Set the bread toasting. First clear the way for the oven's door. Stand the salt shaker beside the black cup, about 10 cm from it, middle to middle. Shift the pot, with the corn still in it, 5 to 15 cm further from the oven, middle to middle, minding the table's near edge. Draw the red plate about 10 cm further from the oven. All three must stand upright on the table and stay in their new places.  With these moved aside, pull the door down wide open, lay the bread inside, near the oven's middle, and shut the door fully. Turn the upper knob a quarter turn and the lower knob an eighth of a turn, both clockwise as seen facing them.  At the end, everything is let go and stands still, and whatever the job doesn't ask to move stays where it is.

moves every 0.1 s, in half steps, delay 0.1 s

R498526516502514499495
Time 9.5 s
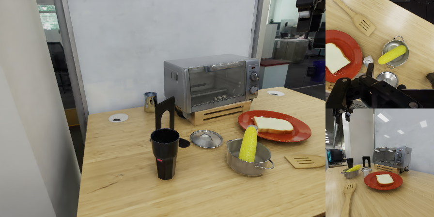C524 R580511362501600493427496432088e657444276

R496552530502530499495
R497556534502532499500
R498570540502538499495
R496576545504544498495
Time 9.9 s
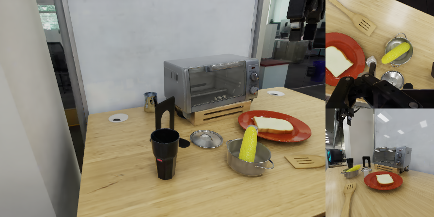C524 R579517365501600493420497440083e655444277

R497562538504538500500
R496568541504540498494
R495570544504544498494
R496560537504538498495
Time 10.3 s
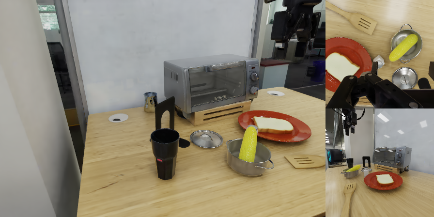C524 R578528372500600494409498459072e651443281

R495566539504540498495
R495572544504544500495
R496560537504538500500
R497566538504542498495
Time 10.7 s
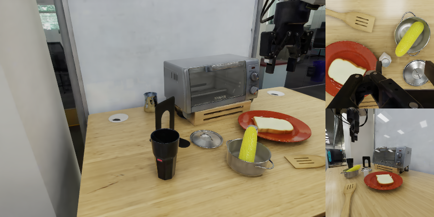C524 R578538378500600496403499477067e647443286

R494570542504546498495
R496560537504538498500
R496568541504540498495
R496572545504544498495
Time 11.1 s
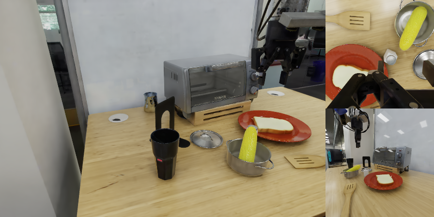C524 R577546383499600497400499494061e643443290

R497560538504538498500
R498568540504538498494
R496570541506540498494
R497566538506538498495
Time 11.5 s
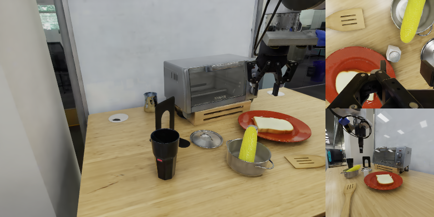C524 R576557389499600498401499516050e638445298

R498566531503530497500
R501560523503520497500
R502552519504514498500
R502542514504510498500
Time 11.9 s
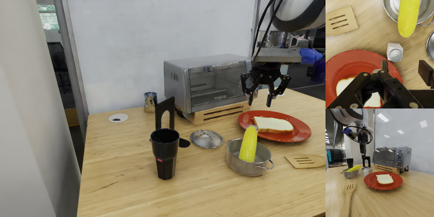C524 R575567392499600498404500527051e634446303

R503534512504508498500
R504528509504506498500
R505524507504506498500
R507522506504506498500
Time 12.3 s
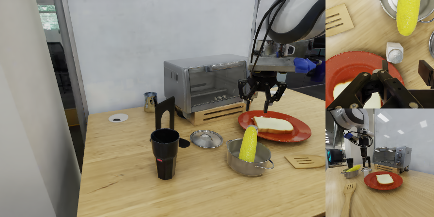C524 R575571393499600499405499530051e632447306

R507520506503506497500
R507520506503506497500
R507516506
R507510506
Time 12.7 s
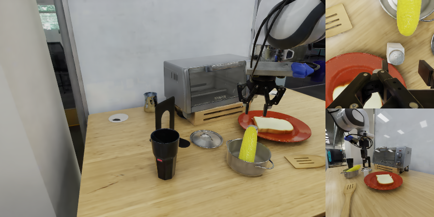C524 R575574393500600499405500531051e631448307

R506506504
R506502504
R506500504
R505500502
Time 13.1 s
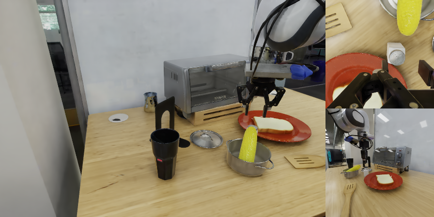C524 R575575394500600500405500532051e631448308

R504502500
hold
hold
hold
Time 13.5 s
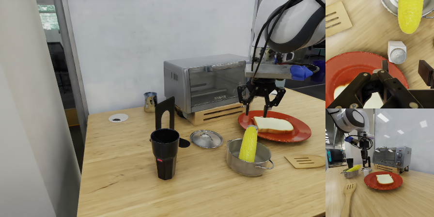C524 R576576394501600500406501533051e631448308

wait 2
R499520503500504500500
R499538503500506500500
R499544503498508501500
R500550504
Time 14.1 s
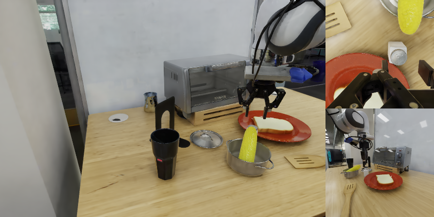C524 R576579394500600500406500535051e630449309

R498546505
R496542506
R495530504
R494524502
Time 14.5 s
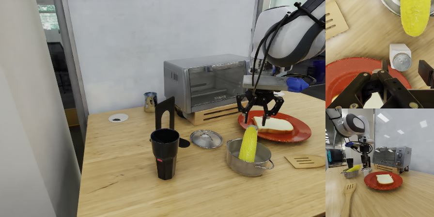C524 R576584394501600500407501536051e628450312

R496520502
R496520502
R496522502
R496524502
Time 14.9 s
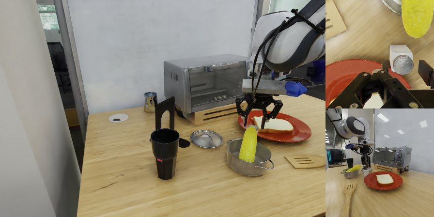C524 R576587394501600500407501536051e627451314

R496522502
R496518502
R496512502
R496506502
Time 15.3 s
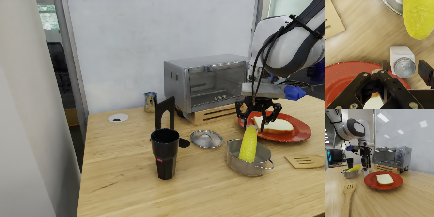C524 R576589394501600500407501536051e626452315

R496504502
R496504502
R496504502
R496504502
R496502502
R496500502
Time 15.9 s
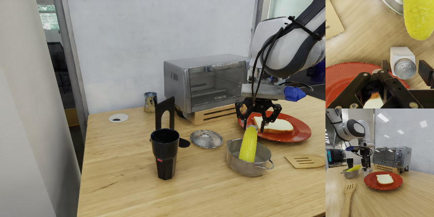C524 R576590394501600500407501536051e626452315

R497498503
R497498503
R497498503
hold
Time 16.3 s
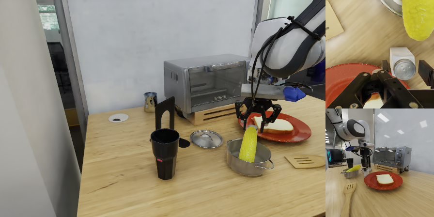C524 R576590394500600500407500537051e626452315

hold
hold
hold
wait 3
R502500499500498500460
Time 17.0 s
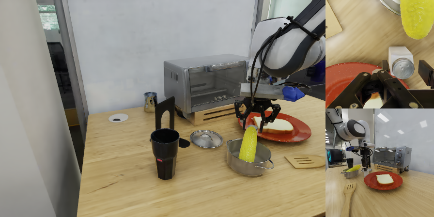C524 R576590395500600500407500537051e626453316

R502500499500498500460
R502500499500500500460
R501500497500500500463
R501500497500500500468
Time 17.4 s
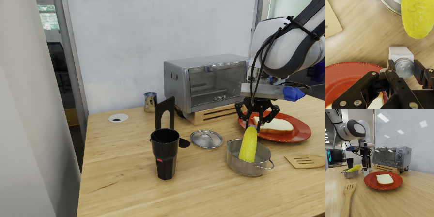C524 R576590395500600500407500537033e626452315

R501500497500500500468
R501500497500500500468
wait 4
R498452494
R494406492
R493362490
R493330488
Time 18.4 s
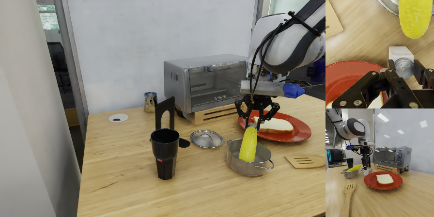C524 R575585395500600500407500536033e627451313

R494320485
R495322483
R473364479
R449404474501508497490
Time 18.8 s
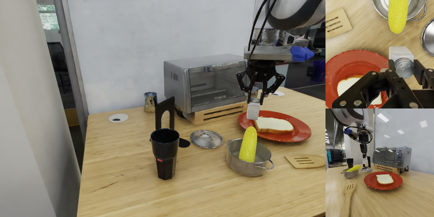C524 R572558393499600500406499534033e634446302

R436438473501510497490
R421468473498512496490
R415484476498512496490
R409494481498514496490
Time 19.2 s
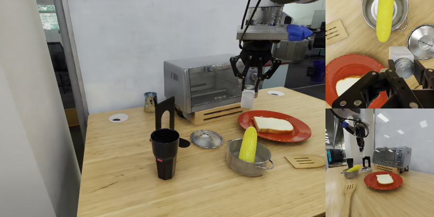C524 R562550388498600500407498536033e634445299

R430498489498512496490
R428500490500512496490
R424498492500512496490
R414496487500514496490
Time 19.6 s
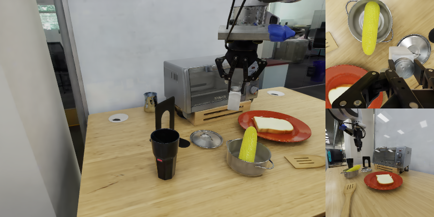C524 R551551385498600500408498538033e631447301

R431496493500512496490
R427496493500512496490
R425496493500512496490
R414496492502514495490
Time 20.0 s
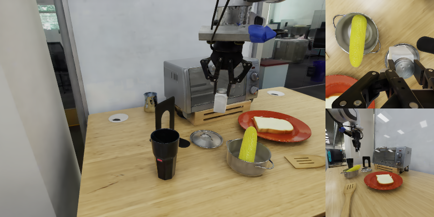C524 R540551381498600499409498541033e626448304

R430496495502512495490
R428504494501512493490
R427512497501512493490
R417516495503512492490
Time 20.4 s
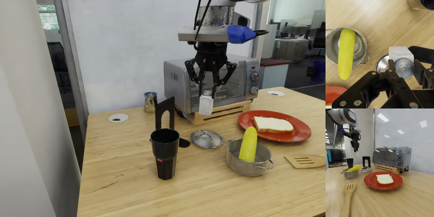C524 R529551378497600498410498543033e621451306

R435514502504510494490
R450536506504510494490
R465558511504510494490
R471576513504510494490
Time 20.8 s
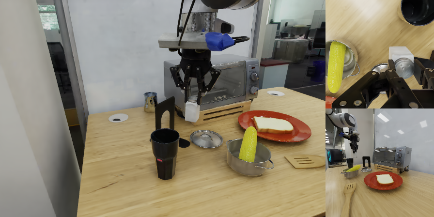C524 R519555375498600498411499545033e615454309

R474560516507508497490
R479566516507506497490
R484570518508506499490
R488580518506506499490
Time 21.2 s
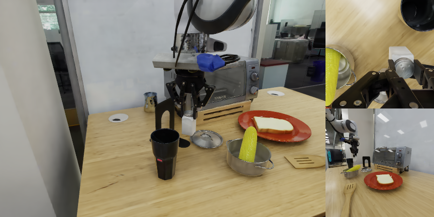C524 R517566374500600497411501546033e610458313

R493566518506506499490
R498566516506506499490
R502560514508506499490
R504554514508506499490
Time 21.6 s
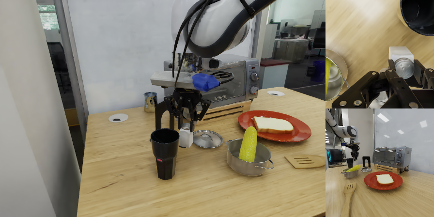C524 R515577375500600496411501546033e606462316

R504548514508506499490
R503540512508506499490
R503528512508506499490
R503522512508506499490
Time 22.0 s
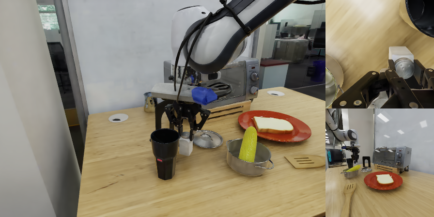C524 R515584375500600497411502546033e604464317

R503518512506506499490
R503518512507506501490
R503520512507506501490
R504520509506504499490
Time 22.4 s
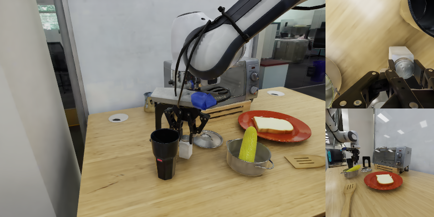C524 R515586375500600497412501547033e603465318

R504518509506504499490
R504514509506504499490
R502508510508504499490
R502504510508504499490
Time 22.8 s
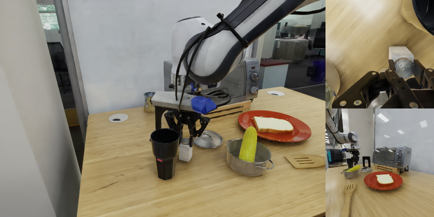C524 R515589375500600497412502547033e603466319

R502502510508504499490
R502500510506506499490
R503500512506506499516
R504500509506504499516
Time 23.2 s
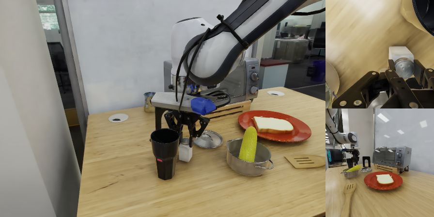C524 R515589375500600498412501547033e603466319

R504502505504502500516
R503502501503502501509
hold
hold
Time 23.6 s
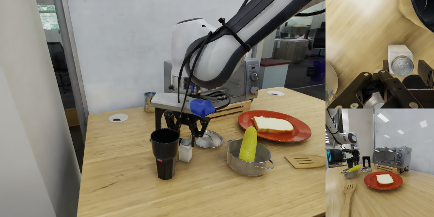C524 R515590376500600500413500549049e603466319

R502496499
R502496499
R502496499
R502496499
R502496499
R502496499
R504498498
hold
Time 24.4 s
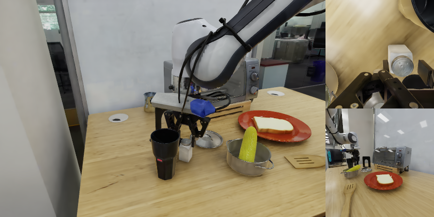C524 R516589376500600501413500549049e603466318

hold
hold
hold
hold
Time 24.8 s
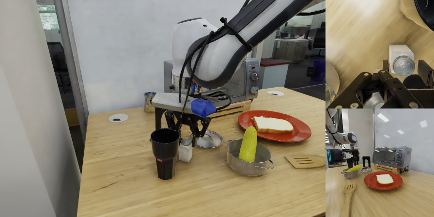C524 R516589376500600500413500549049e603465318

hold
R510456498
R520412496500498500500
R549412487497496499500
R578428475497492497500
R600456465495490498500
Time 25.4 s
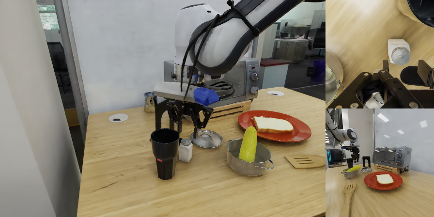C524 R518580377499600502413498549049e607461316

R581482467495490498500
R581492465495490498495
R579498466494490502495
R586498467494488502500
